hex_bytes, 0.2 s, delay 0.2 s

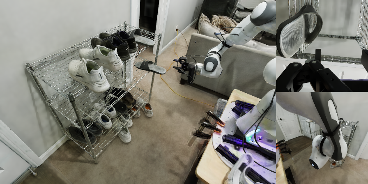R 325 668 1028, -85 14 51, -14 -99 4, 60. Camera 661, 3 70 72, 100 -4 0

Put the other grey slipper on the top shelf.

7CF7B37EB81882680251D
